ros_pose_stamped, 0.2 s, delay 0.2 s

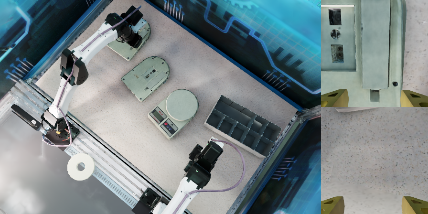R 291 -305 152, 41 0 -91, 0 -100 0, 43. L 526 277 90, 25 1 -97, 2 -100 -1, 41. Camera 138 -195 1281, 17 13 -98, 62 -79 0
right_pose: {position: {x: 0.2907, y: -0.3049, z: 0.1518}, orientation: {x: -0.978, y: 0.001, z: -0.207, w: 0.000}}
right_gripper: {position: 0.0433}
left_pose: {position: {x: 0.5264, y: 0.2769, z: 0.0902}, orientation: {x: -0.992, y: -0.011, z: -0.125, w: 0.005}}
left_gripper: {position: 0.0408}

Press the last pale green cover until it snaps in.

right_pose: {position: {x: 0.2909, y: -0.3049, z: 0.1520}, orientation: {x: -0.978, y: 0.001, z: -0.207, w: 0.000}}
right_gripper: {position: 0.0439}
left_pose: {position: {x: 0.5327, y: 0.2771, z: 0.0836}, orientation: {x: -0.992, y: -0.011, z: -0.130, w: 0.004}}
left_gripper: {position: 0.0169}
